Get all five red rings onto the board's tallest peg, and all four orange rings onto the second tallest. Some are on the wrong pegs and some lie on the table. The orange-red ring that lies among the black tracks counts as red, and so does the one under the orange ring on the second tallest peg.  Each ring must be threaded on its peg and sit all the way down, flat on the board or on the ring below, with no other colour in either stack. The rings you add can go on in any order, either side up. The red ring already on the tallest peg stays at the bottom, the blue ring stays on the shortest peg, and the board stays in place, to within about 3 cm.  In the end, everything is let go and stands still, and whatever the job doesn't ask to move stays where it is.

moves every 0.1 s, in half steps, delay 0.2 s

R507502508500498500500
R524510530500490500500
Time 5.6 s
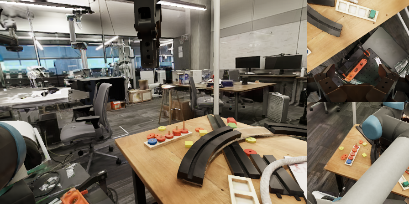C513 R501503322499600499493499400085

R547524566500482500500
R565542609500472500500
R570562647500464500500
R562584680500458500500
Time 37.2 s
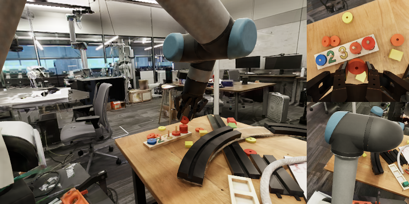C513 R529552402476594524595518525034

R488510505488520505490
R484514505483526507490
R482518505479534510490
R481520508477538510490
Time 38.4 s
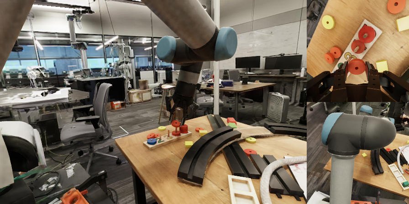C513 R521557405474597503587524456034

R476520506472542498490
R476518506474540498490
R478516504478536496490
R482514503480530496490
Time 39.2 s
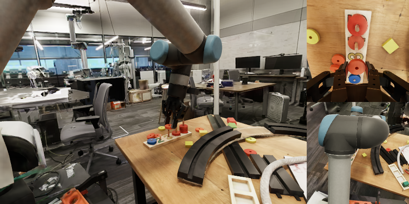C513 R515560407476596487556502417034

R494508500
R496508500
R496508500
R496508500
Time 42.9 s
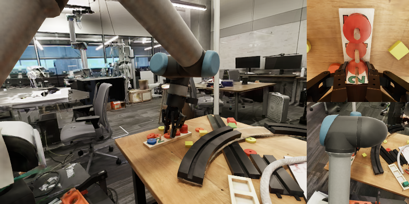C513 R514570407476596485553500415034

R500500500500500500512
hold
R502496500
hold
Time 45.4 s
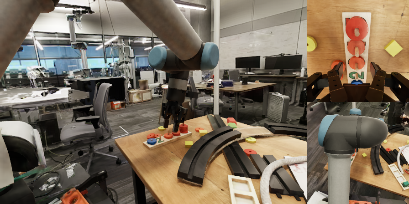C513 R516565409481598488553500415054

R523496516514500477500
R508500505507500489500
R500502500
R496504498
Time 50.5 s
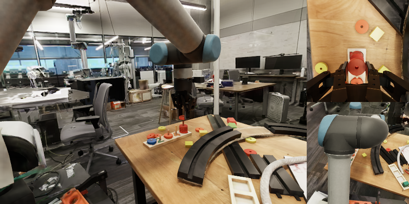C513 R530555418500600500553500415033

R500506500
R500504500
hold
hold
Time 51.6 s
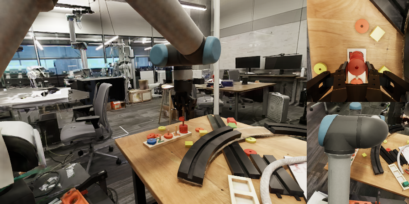C513 R530556418500600500553500415033

R498508498
R498508498
R500506500
R500506500
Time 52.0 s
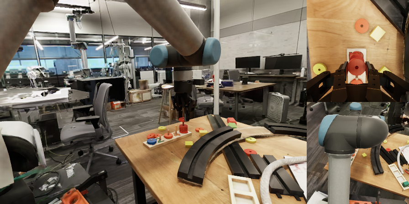C513 R530557418500600500553500415033

R500508500
R500506500
hold
hold
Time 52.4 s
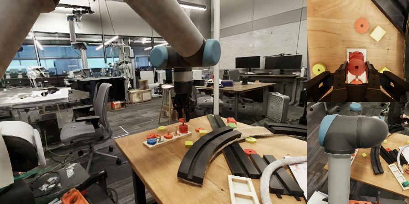C513 R530558418500600500553500415033

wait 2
R500508500
R500522500
R500528500
R498520500
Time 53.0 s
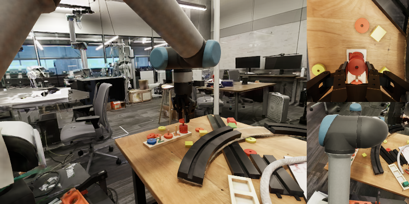C513 R530559418500600500553500415033

R498508500
R500502500
hold
hold
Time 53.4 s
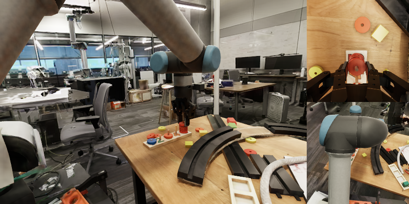C513 R530562418500600500553500415033

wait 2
R500498502500500500520
R500498502500500500520
R500498500500500500520
R500498500500500500512
hold
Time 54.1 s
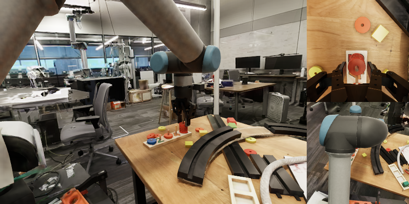C513 R530562418500600500553500415047

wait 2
R479510490
R433532461
R388550433
R392544432
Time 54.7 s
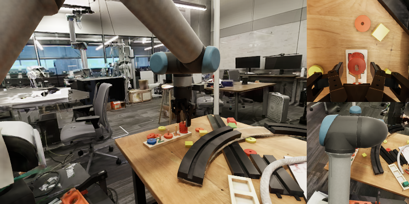C513 R528564416499600500553500415053

R441520463
R483502489
R500494502
R500494502
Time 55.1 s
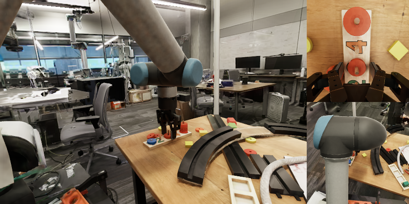C513 R513571407499600500553500415053

hold
hold
hold
hold
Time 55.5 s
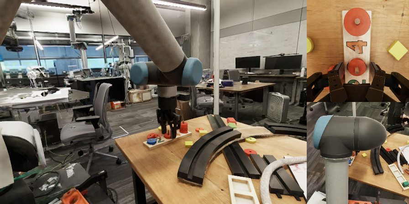C513 R513570407500600500553500415053

R500500500500500500464
R502500500500500500464
R502500500500500500466
R500500500500500500480
R500500500500500500484
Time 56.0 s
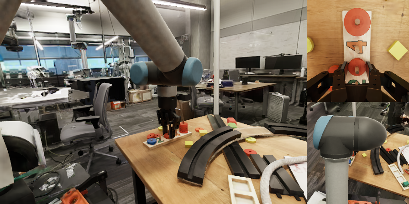C513 R513570407500600500553500415035

R500500500500500500484
R500500500500500500484
hold
R502478500
R502436500
R500418500
R500444500
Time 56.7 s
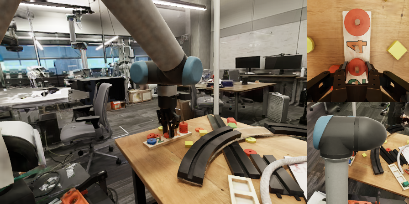C513 R513568407499600500553500415034

R500482500
hold
hold
hold
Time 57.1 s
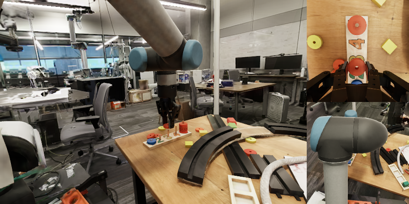C513 R513559407500600500553500415034

R519496513
R553494532
R567496539
R544502525
R513506507
R500506498
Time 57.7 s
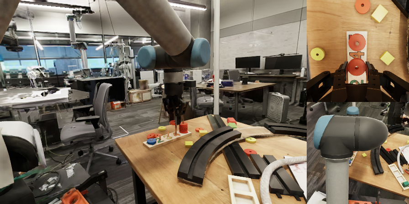C513 R521558412500600500553500415034

R500506498
R500506498
R500504498
hold
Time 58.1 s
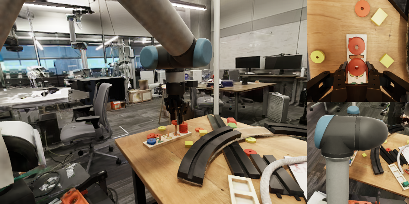C513 R522558412500600500553500415034

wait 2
R500504500
R500506500
R500506500
R500504500
R500504500
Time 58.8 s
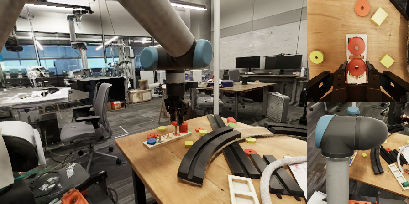C513 R522559412500600500553500415034

R500506500
R500506500
R500506500
R500504500
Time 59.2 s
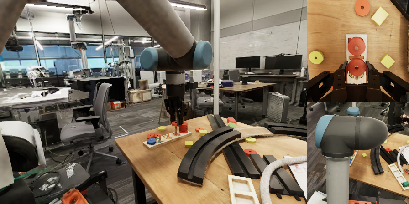C513 R522560412500600500553500415034

R500506500
R500506500
R500504500
hold
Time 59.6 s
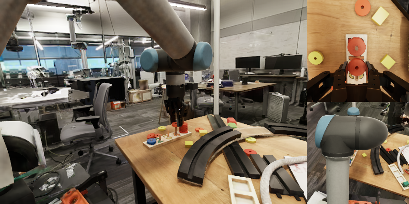C513 R522561412500600500553500415034

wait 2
R500518500
R498554500
R498568500
R498544500
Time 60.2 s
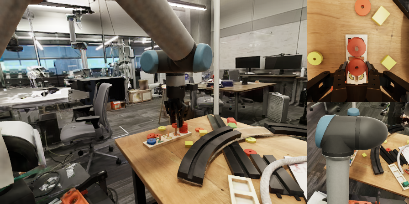C513 R522563412500600500553500415034

R498512500
hold
hold
hold
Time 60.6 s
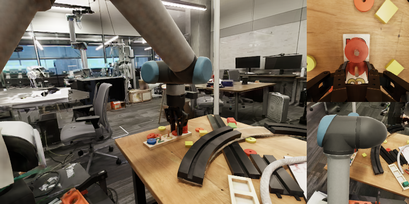C513 R522570412500600500553500415034

hold
R500498502500500500514
R500498502500500500514
R500498502500500500514
R500498502500500500507
hold
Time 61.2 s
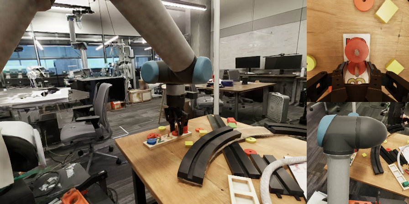C513 R522570412499600500553500415044

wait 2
R500472502
R500420500
R500396500
R502428500
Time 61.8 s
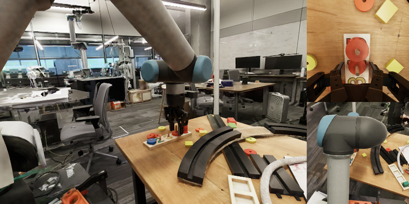C513 R522567412499600500553500415048

R502474500
R502496500
R502496500
R502496500
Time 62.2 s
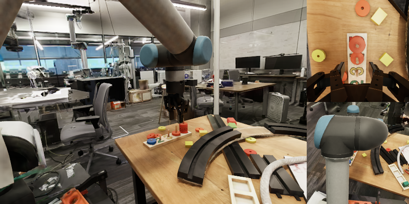C513 R522557412499600500553500415048

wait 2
R508496505500496498500
R529496518500486498500
R559496533500474500500
R584498546500462502500
R598500550500456500500
R600504548500454500500
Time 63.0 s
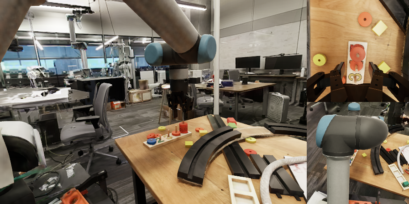C513 R528555416500600500562500422048

R591508541498458500500
R575510530498464502500
R550510518498476502500
R523510506500490502500
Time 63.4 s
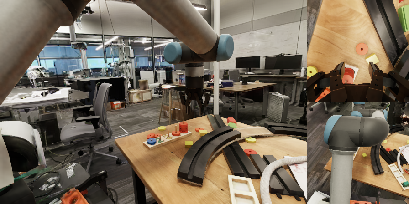C513 R546554425500600500581500441048

R506510500
R500510498
R500506498
R500506498
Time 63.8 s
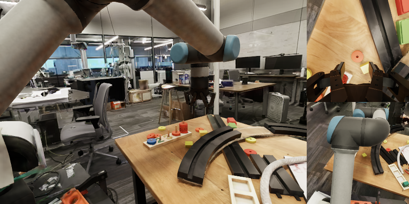C513 R550555427500600500585500447048

R500506498
R500504500
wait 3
R500540500
R502608498
R500636496
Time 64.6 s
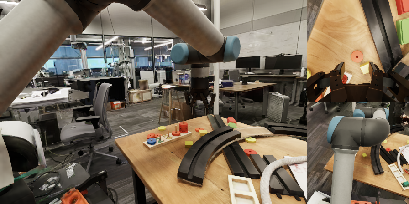C513 R550556427500600500585501447048

R500590496
R498528498
hold
hold
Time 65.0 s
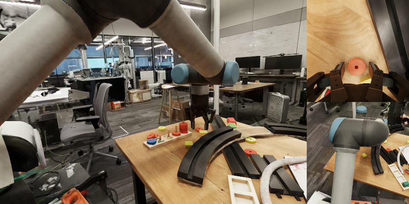C513 R550573426500600500585501447048

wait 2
R500500500500500500469
R500500500500500500469
R500500500500500500471
R500500500500500500484
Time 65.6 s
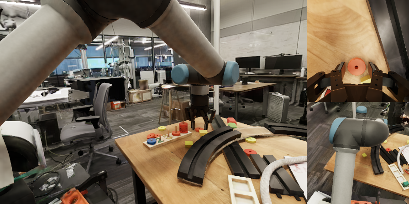C513 R550574426499600500585501447040

R500500500500500500484
R500500500500500500484
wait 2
R504458504
R506368506
R502284504
R498290498
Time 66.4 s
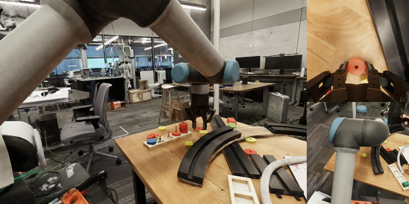C513 R550570426499600500585501447033

R498380498
R500458500
R502490502
R502492502
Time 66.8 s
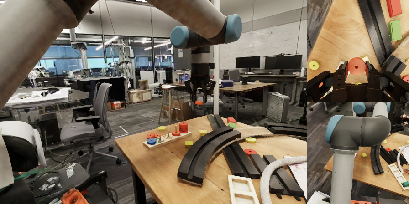C513 R550541426499600500585501447033

R502492502
R500492502
R500494500
R500496500
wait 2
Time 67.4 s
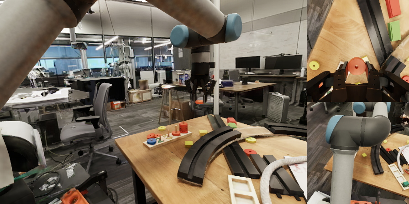C513 R550541426499600500585501447033

hold
R494504498500504498490
R475518490500512500490
R448536480500526500490
R421554466500536500490
R404564457500544500490
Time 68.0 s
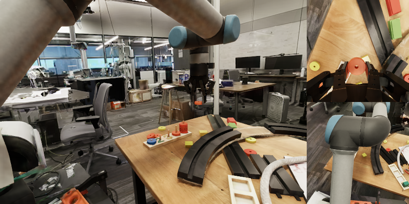C513 R548542425500600500582500443033

R398564450500546500490
R402560448498544500490
R414548453498536500490
R443532466500524500490
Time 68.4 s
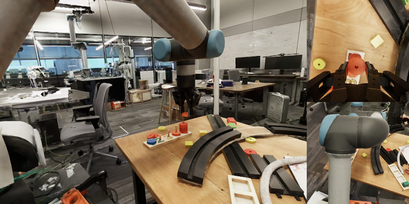C513 R531553417500600500564500423033

R473514484500510500490
R492506497
hold
hold
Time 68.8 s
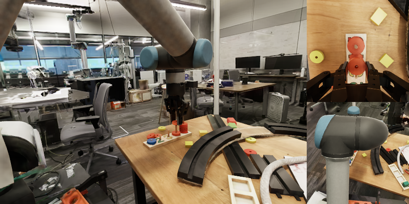C513 R522558412500600500553500415033

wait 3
R500504500
R500506498
R500506498
R500506500
R500508500
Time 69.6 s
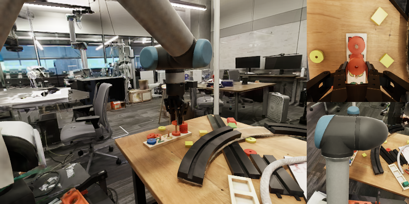C513 R522559412500600500554500416033

R500508500
R500506500
R500506498
R500508498
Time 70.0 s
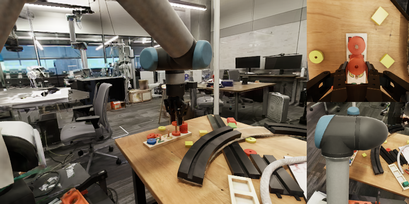C513 R522559412500600500554500416033

R500508498
R500506500
R500506500
R500506500
